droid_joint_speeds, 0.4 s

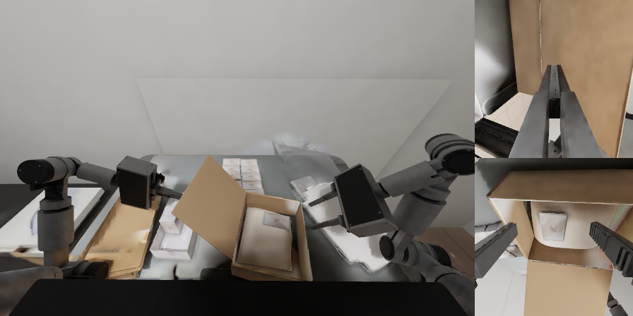R joints 145 -76 -84 -110 69 142 152, 402 -229 147, 16 51 -85, -97 22 -5, 68. L joints -113 -82 90 -122 -87 104 -55, 426 153 194, -6 -94 -35, 1 -35 94, 0. Torso joints 644. Base. Head 0 40. Camera 140 1 590, 76 0 -64, 1 -100 0

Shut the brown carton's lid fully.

[0.00, 0.00, 0.00, 0.00, 0.00, 0.00, 0.00, 0.26, -0.06, 0.17, 0.24, 0.05, -0.09, -0.26, 0.05, 1.00, 0.000, 0.000, 0.000, -0.006, 0.00, 0.00]
